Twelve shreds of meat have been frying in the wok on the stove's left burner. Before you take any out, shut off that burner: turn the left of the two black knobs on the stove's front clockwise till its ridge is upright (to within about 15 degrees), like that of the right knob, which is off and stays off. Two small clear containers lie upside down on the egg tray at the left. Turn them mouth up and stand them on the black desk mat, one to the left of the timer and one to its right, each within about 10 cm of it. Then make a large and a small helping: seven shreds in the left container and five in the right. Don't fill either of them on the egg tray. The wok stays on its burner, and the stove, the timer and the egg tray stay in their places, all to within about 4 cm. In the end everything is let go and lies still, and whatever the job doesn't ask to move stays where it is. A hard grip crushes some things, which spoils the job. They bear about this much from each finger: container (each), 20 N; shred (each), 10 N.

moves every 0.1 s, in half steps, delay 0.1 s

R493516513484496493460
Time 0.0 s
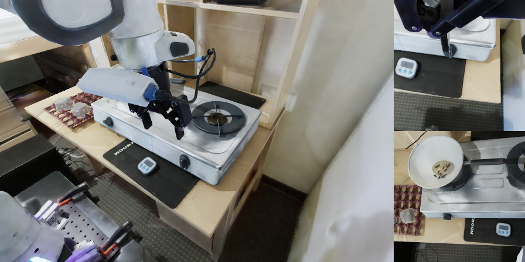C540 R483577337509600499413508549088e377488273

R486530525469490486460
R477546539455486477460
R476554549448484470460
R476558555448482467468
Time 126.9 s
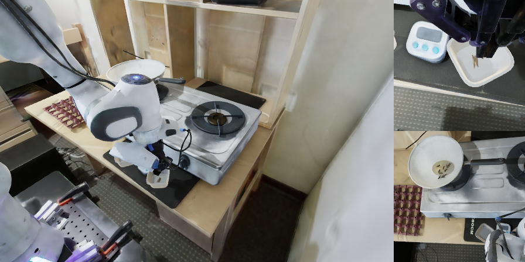C540 R466640358500600500410500544008e409486313

R496498501
R496498501
R496498501
R496498501
R496498501
R497498500
R497498500
R497498500
R497498500
R497498500
R497498500
R496512499
R494526497
R497536497
R501542496
R507542493494496497500
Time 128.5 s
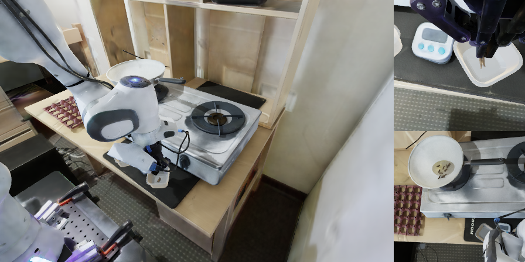C540 R464641359498600503411497546008e409486314

R510538490493496496500
R514530492494496497500
R516520493494498497500
R516514496497498497505
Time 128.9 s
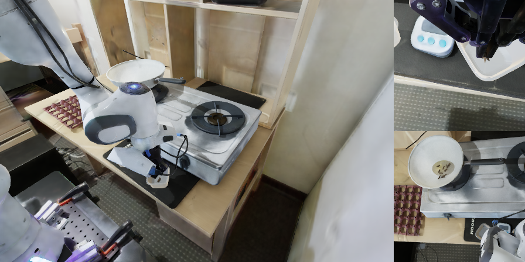C540 R463645358498600502411498545008e409487320

R517510497497498497505
R516508499
R516510499
R511480497
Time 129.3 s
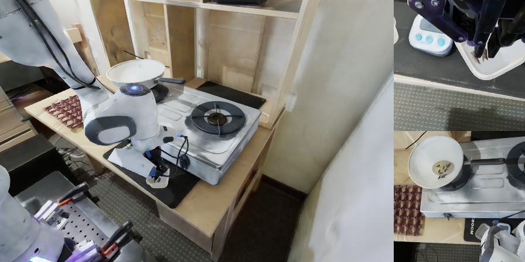C540 R464646358499600502411498545012e409488320

R507450496
R500404506497496500500
R483366520500496503500
R467350552504494504500
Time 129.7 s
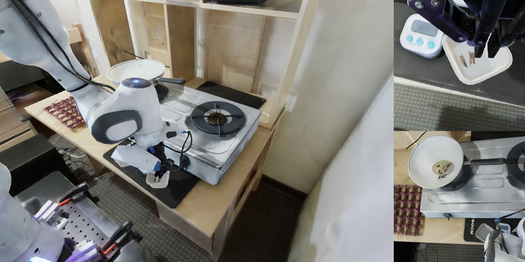C540 R468641358502600498409503541012e409487315

R457348576506494506500
R451368596504492504517
R449390610500490503517
R447416620496490501515
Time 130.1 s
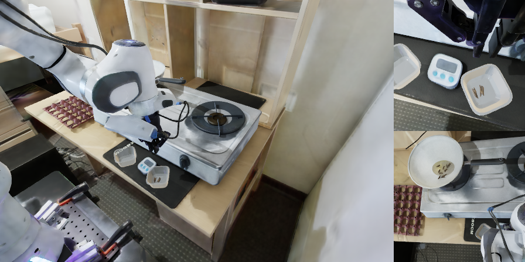C540 R464620370500600502407499536019e405484296

R446434627493492501506
R447446631493494501500
R453452634493494501500
R457456636490494501500
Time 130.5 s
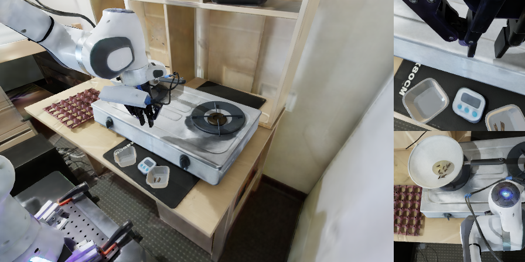C540 R456609390500600504404499529030e404484299

R461456637490494501500
R463456638489494500500
R464456640490494499500
R464458640490492499500
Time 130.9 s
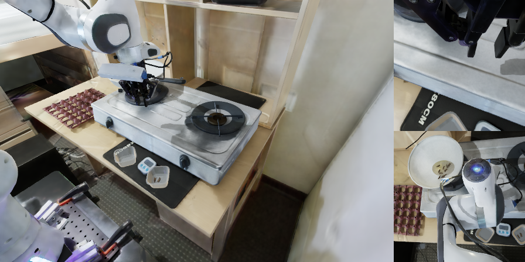C540 R449601411500600504403499524030e402484311

R464458643492492500500
R463466644492490500500
R464470645492488500500
R464482648490484499500
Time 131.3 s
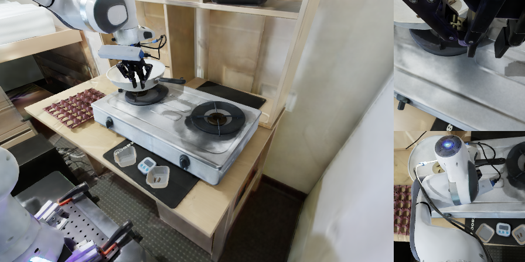C540 R442595432499600504402498519030e400488325

R464490651490482499500
R464500654492482497500
R464508654492480497500
R465516653492480497500
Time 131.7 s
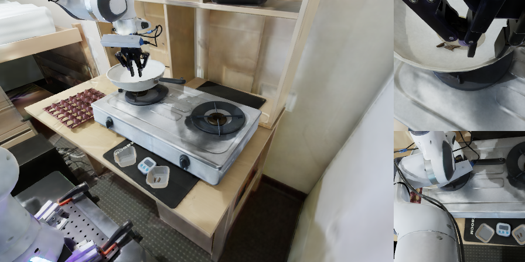C540 R435594454499600503401498510030e397496342

R468520650492480497500
R477536633493484499500
R482550616494486497500
R491562588494488497500
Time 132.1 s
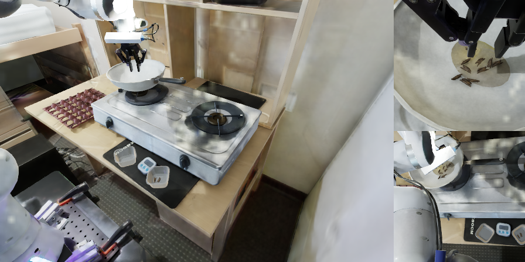C540 R429598474498600502400498500030e397510358

R493566566494490497500
R498558544494494497500
R500548528496496499500
R501532516
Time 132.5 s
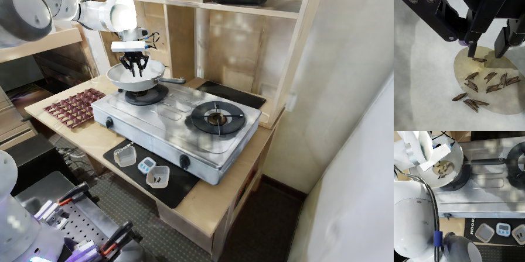C540 R427610484499600501400499495030e398522368

R501520507
R501506504
R501498504
R503494506
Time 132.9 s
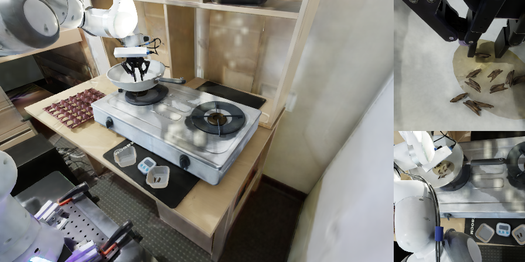C540 R427616485498600500400498494030e398527370

R501494507
R503496506
R501498507
R503498506
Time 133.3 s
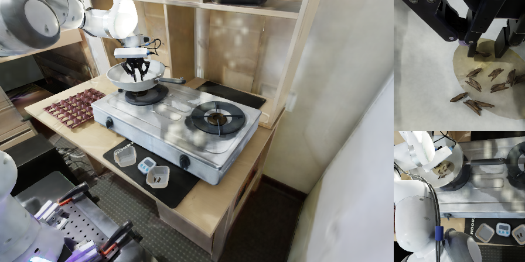C540 R427617484498600499400498494030e398527370

R501496507
R503494506
R503492506
R503492506
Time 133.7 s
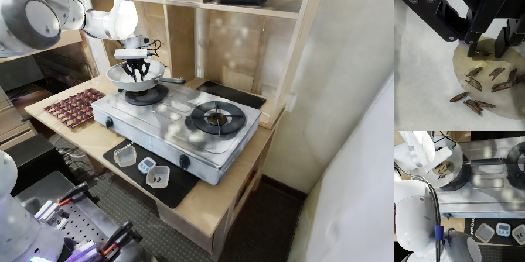C540 R427618485498600499400498494030e398527370

R503490506
R501490504
R501490504
R500494503
R501496501
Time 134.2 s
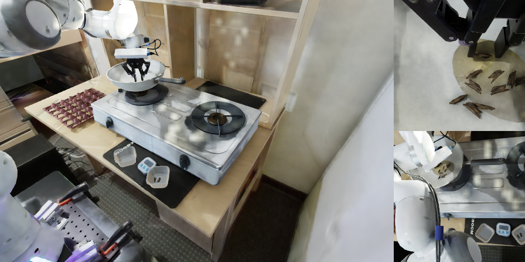C540 R427617485498600500400498494030e398527370

hold
hold
hold
hold
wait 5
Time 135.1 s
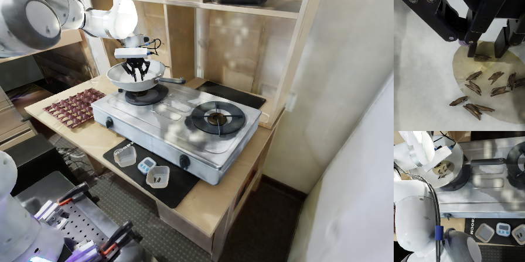C540 R427617486499600500400499494030e398528370

hold
hold
hold
hold
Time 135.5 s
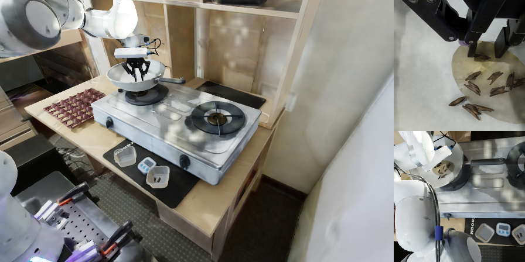C540 R427617486499600500400499494030e398528370

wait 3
R500506497499502499500
R500512497
R499512499
R500514500500504500500
R500516500
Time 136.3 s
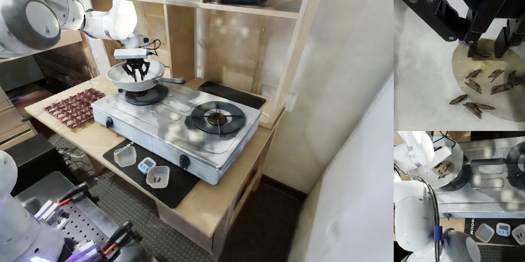C540 R427618485500600499400500495030e398528371

R501512501
R500508503501502501494
R500504503503502500494
R501502504
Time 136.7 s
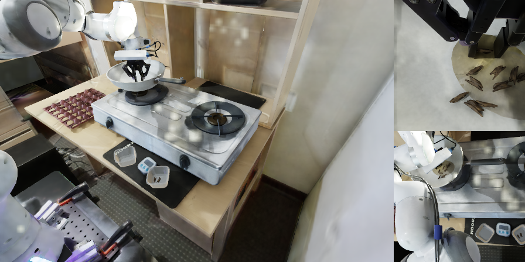C540 R427620485500600498400500497026e398529371

R501500504
R500502506
R499502504
R499502504
hold
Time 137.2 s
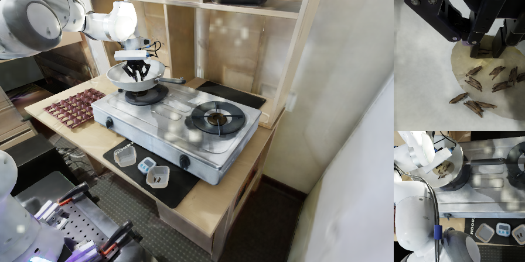C540 R427619485500600499400500497024e398529371

hold
hold
hold
hold
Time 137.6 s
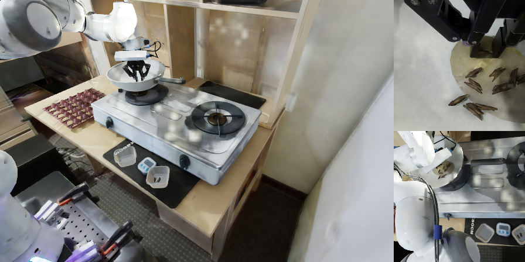C540 R427620485501600500400501497024e398529371

R497496497
R499496499
R499496499
R499496499
R499496499
R499496499
R497496497
R497496497
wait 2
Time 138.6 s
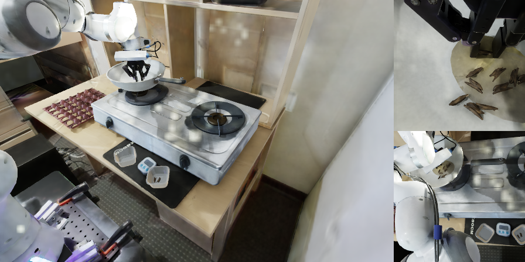C540 R427620485500600500400500497024e398528371

hold
hold
R500502500499500501494
R499502501500500500494
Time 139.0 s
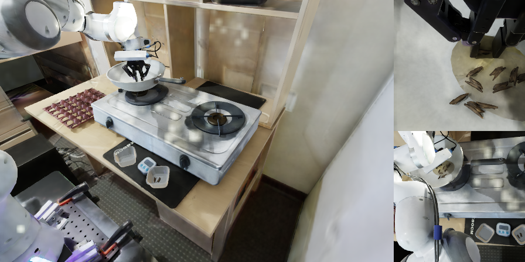C540 R427620485500600500400500498023e398528371

R500500500
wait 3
R500478500
R499456501
R500424500
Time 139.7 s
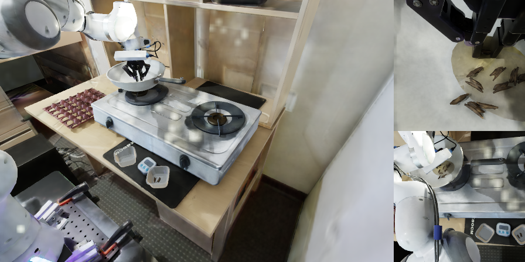C540 R427619485500600500400500498018e398527370

R500400497
R501394496
R504396496
R506416497
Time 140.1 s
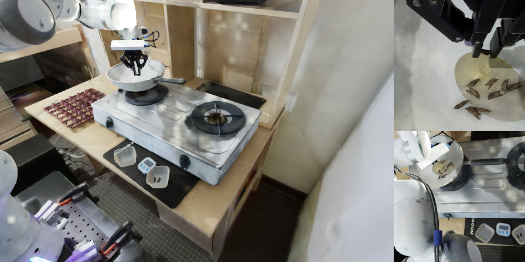C540 R426608486499600502400499497018e398524369

R508434497494500497500
R510458499494500497500
R511472500496502496500
R514486500496502496500
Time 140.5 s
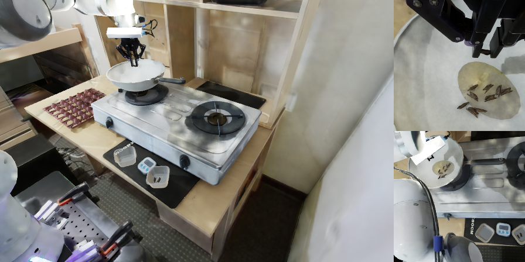C540 R425596485498600501400498496018e398522367

R514494500496502496500
R516498499496502496500
R516498499496502496500
R516500499496502496500
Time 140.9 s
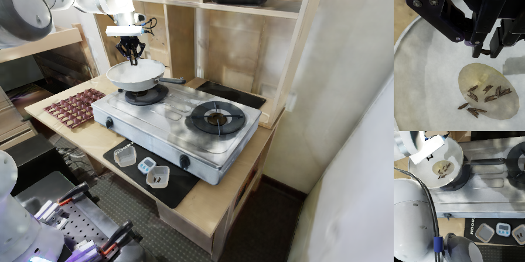C540 R425595485498600501400498496018e398522367

R516500499496502496500
R516500501
R510502504
R506504506
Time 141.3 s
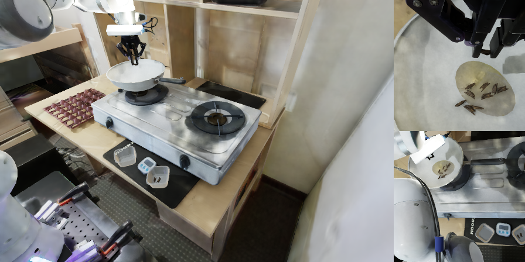C540 R427594484499600500400499497018e399522368

R500504506
R499502504
hold
hold
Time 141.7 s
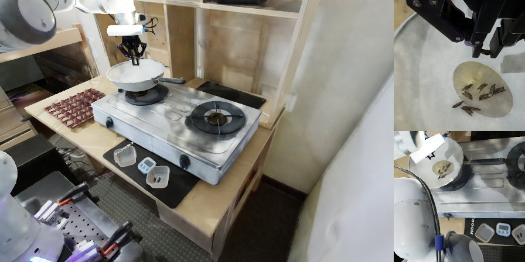C540 R427595485500600499400500497018e399524369

hold
hold
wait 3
R509496469500504500500
R517492441500508500500
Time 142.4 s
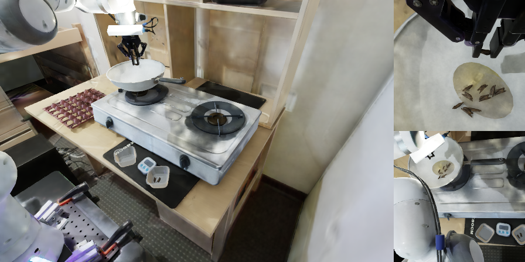C540 R427595486500600500400500497018e399524369

R530488397500514500500
R539482363501520501500
R539482335501524501500
R533484318503528503500
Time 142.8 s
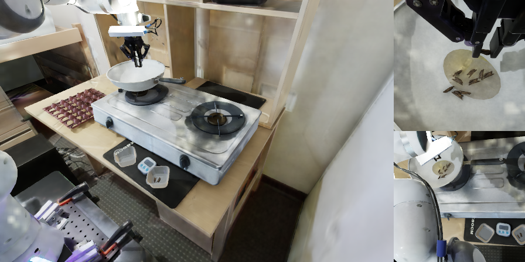C540 R434594476501600498400501504018e399515362

R529496311504530501500
R524506308506532503500
R522522309506528503500
R521534313506526503500
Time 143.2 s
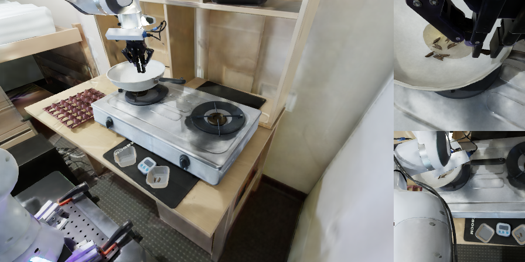C540 R441591456501600497402502517018e398500348

R521546319506524503500
R521552325506522503500
R518558330508518503500
R518560336508516503500
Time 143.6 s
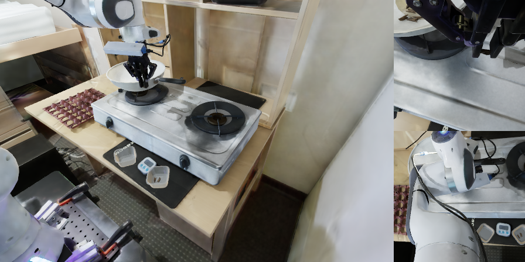C540 R448597430501600496405502531018e400490330

R518562339508516503500
R519562340508516503500
R521562342508516503500
R522562343511516503500
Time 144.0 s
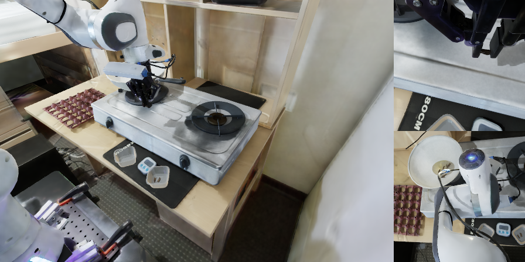C540 R454606407501600495408503538018e402486317

R519562346511516503500
R519562349511518503500
R515566356511518503500
R512572367511518503500
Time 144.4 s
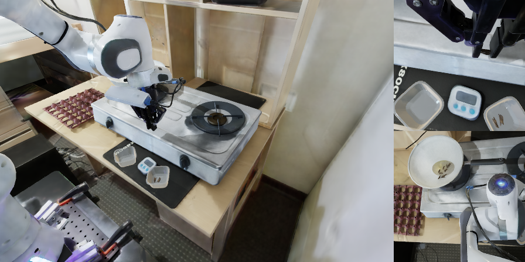C540 R461616385501600496411503545018e405484306

R508578385510516501500
R505582402508516503500
R502582422507512501500
R505582436507510501500
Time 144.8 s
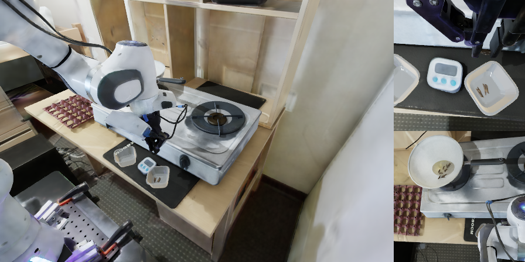C540 R464626368500600497416502554018e406484302

R504574451506508500500
R504568459506508500500
R506554469503506500500
R504542476
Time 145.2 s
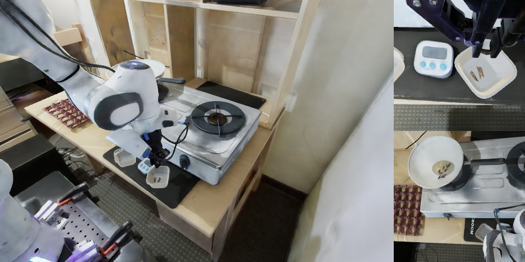C540 R465634362500600499418500557018e408485307

R503528483
R501518490
R499512493
R499508496507502499500
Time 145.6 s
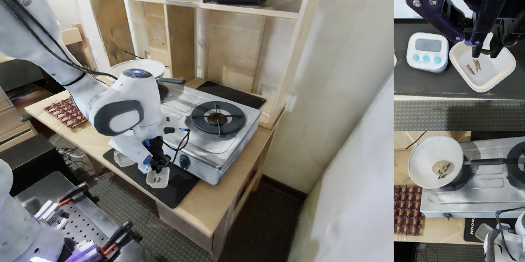C540 R466638360499600497419501558018e408486312

R499508496507502499500
R497508494
R496508493
R496506493
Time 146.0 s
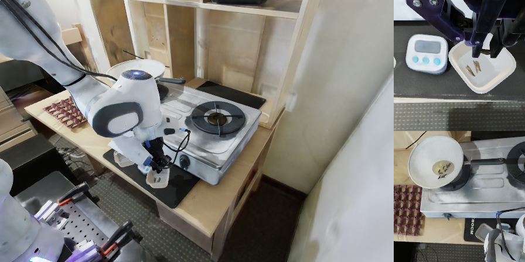C540 R466638360500600499419500559018e408486312

R497504497
hold
hold
hold
